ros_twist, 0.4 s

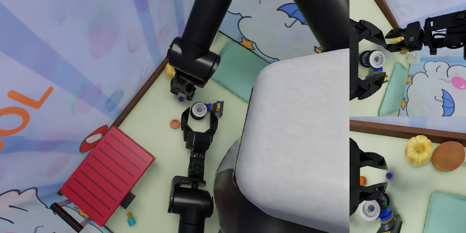R 326 -148 47, 0 0 -100, -98 -19 0, 38. L 227 -126 112, 43 -84 -34, -89 -45 0, 78. Camera 200 85 871, 12 -17 -98, -82 -58 0

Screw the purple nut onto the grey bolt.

right_twist: {linear: {x: -0.001, y: 0.000, z: -0.004}, angular: {x: -0.01, y: -0.01, z: 0.03}}
right_gripper: {position: 0.038}
left_twist: {linear: {x: 0.000, y: -0.001, z: 0.001}, angular: {x: 0.00, y: 0.00, z: 0.00}}
left_gripper: {position: 0.078}
